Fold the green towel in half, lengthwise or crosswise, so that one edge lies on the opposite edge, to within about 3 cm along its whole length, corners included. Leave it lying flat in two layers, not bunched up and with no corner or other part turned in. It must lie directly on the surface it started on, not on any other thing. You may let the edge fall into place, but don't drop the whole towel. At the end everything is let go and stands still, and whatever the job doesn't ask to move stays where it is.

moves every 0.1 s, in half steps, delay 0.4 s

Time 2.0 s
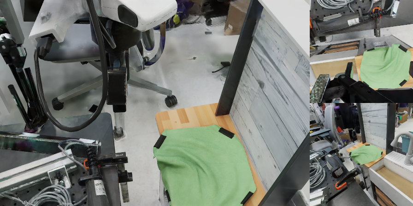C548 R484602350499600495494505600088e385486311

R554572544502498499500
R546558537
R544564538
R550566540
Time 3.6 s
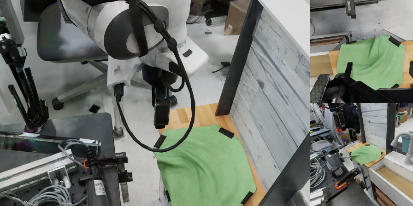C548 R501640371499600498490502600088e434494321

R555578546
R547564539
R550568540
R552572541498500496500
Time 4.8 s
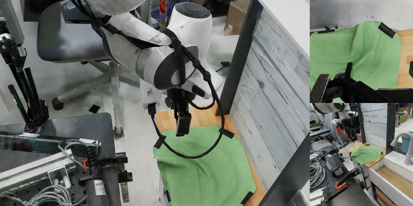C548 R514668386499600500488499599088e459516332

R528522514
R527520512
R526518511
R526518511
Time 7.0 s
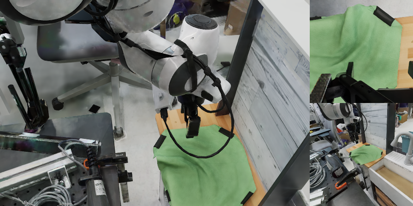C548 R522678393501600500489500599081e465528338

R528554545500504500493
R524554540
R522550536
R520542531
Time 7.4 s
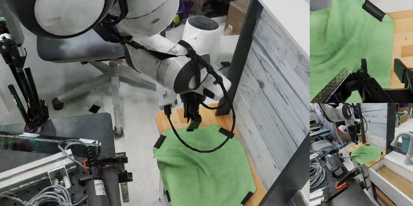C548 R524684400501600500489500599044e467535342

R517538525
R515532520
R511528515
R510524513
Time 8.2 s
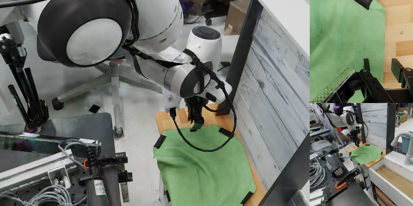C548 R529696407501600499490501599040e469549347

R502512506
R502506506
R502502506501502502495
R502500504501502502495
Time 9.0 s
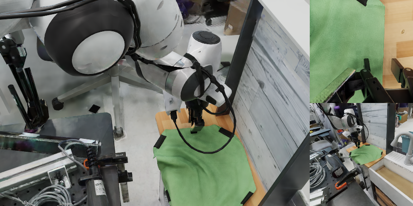C548 R529700408502600499490501599037e469554349

R499502498501498502488
R500500500500498500493
R500500500500498500477
R500500500500498500483
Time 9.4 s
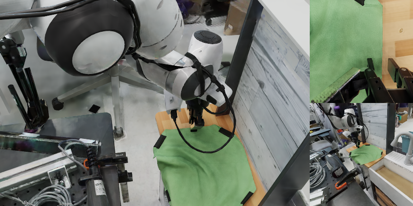C548 R530700409501600499491501600026e469554349

R500500500500498500486
R500500500500500500492
R500500500500500500492
R500500500500500500492
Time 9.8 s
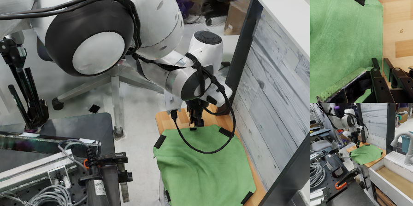C548 R529700409501600500491501600011e469554349

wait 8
R499482498
R501466497
R499436494
R499410487
R494386472
R488370457
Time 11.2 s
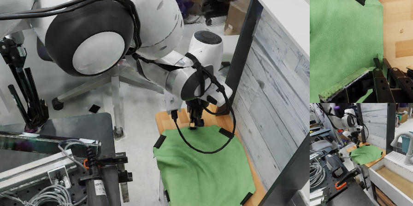C548 R530700409501600500490500600009e469554349

R483368435
R480370422
R477384405
R474398394
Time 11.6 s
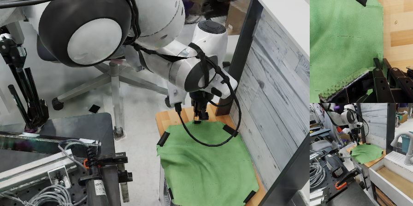C548 R533691409502600499491501600009e468548348

R472420388
R471436386
R470452409
R473466411
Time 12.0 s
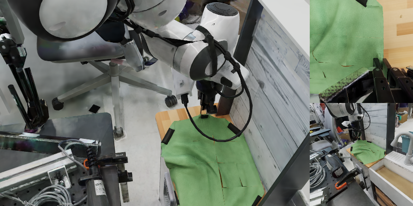C548 R535675400502600499491501600009e466535342

R476474414
R477480427
R480492424
R482502418
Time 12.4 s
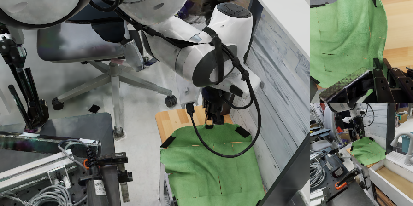C548 R536668385501600498491502600009e465525334

R483504429
R486516428
R490526426
R490528437
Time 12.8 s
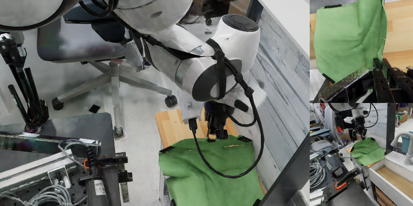C548 R536668373500600498491502600009e465522328

R492542440
R493556442
R495554452
R496564454
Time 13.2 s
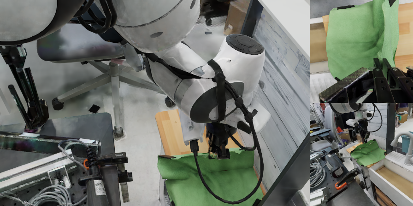C548 R536672362499600498491502600009e466523324

R497566458
R499566463
R503548477
R502546484
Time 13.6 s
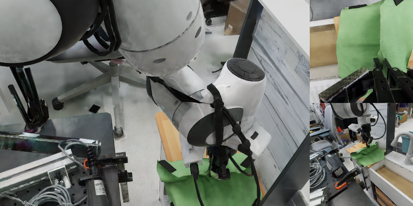C548 R536679354499600498491501600009e469526321

R500544489
R499546492
R498550494
R498546496
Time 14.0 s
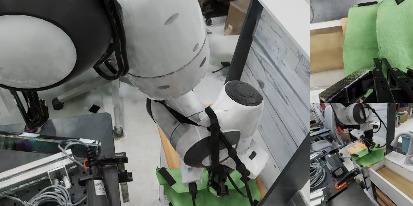C548 R536686348499600499492501600009e472531320

R504530498
R508520499502498495492
R508514499502498495492
R507516497502498495492
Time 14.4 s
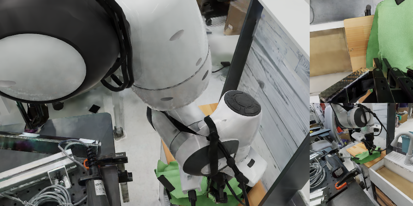C548 R535691346498600499492501600009e473534320

R506518498502498495492
R504514498502498495492
R504510500502496495492
R504504500502496495492
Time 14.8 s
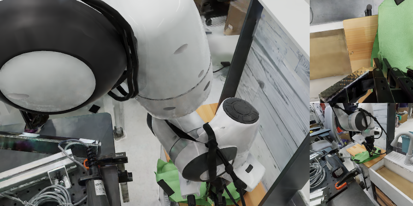C548 R535695346498600499492501600009e475537320

R504502500
R504500500
hold
hold
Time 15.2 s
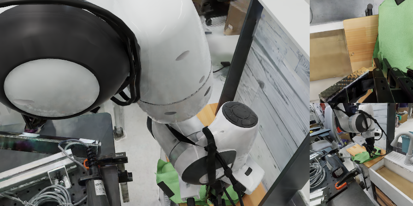C548 R535697346499600499492501600009e475539320

hold
hold
R494498501
R493498503
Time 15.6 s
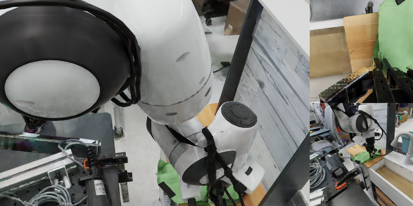C548 R536697346500600499490501599009e475539320

R493498503
R495496504
R495496504
R497496503
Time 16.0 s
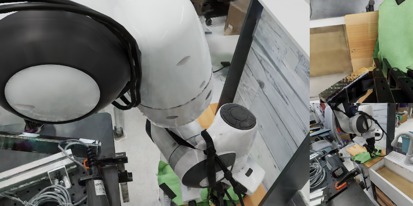C548 R537697345501600500489501599009e475539319

R499496503
R500496500
R500496500
R499496498
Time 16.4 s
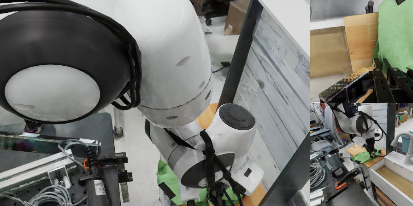C548 R536698346501600500490500600009e475539319

R499496498501500502522
R499496498500500500522
R499496498500500500521
R499496498498500501512
hold
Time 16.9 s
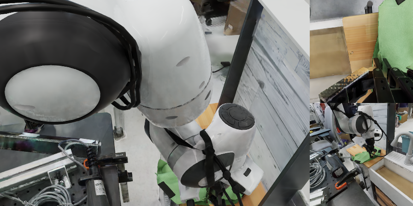C548 R536698346501600500490500600009e475539319

hold
hold
hold
hold
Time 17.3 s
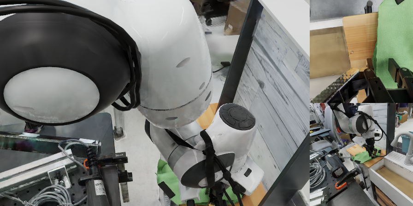C548 R536697346501600500491500600030e475539319

hold
hold
hold
R500478500
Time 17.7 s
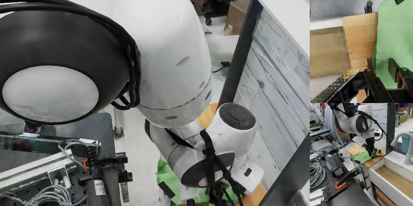C548 R536697346501600500491500600030e475539319

R500458500
R490414507500500500540
R480376513500500500540
R459352526501500502540
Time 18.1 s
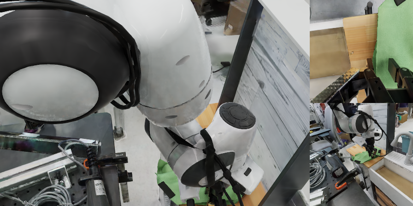C548 R536697346500600500490500600030e475538319

R444340533503502501540
R425342539503502501538
R415350541503504501529
R431396527501504502520
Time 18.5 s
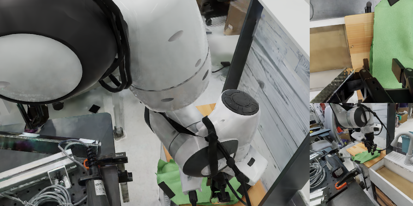C548 R536687347501600499489501599046e471530319

R454438513501504502511
R476474504
R489496500
R499504503
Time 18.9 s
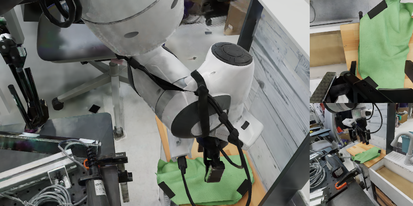C548 R528665354501600499489501599082e461514319

R504504505
R506502504
R506502504
R508502503
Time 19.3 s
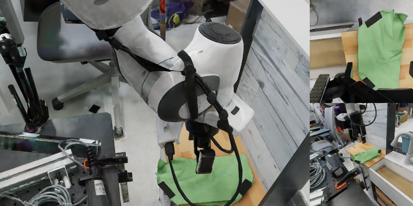C548 R523659354501600498490502599088e455507319

R508502503
R508502503
R506502504
R506502504
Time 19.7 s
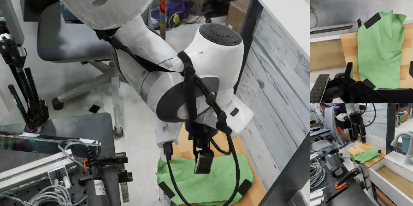C548 R523659354500600499492501600088e455507319

R504504505
R503504503
R503504503
R501504502
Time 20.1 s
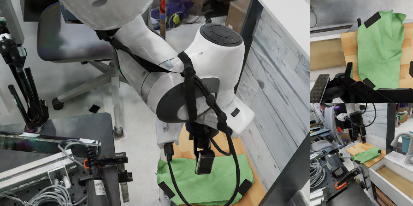C548 R523659354500600499491501600088e455507319

R501504502
hold
hold
hold
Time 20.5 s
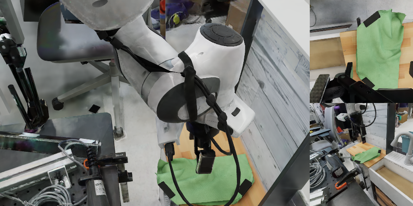C548 R524659354501600499491501600088e455508319

hold
hold
hold
hold
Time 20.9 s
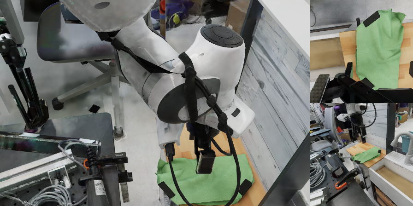C548 R524659355500600500491500600088e455508319

hold
hold
hold
hold
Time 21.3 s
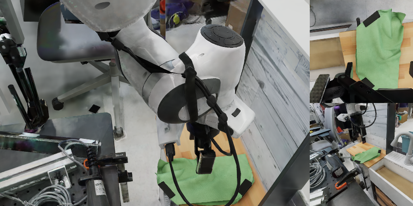C548 R524659355500600500491500600088e455508319

hold
hold
hold
hold
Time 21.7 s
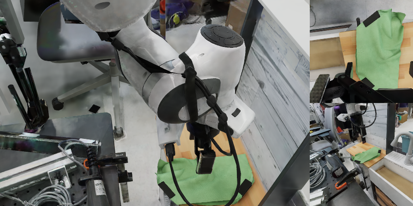C548 R524659355500600500491500600088e455508319

done
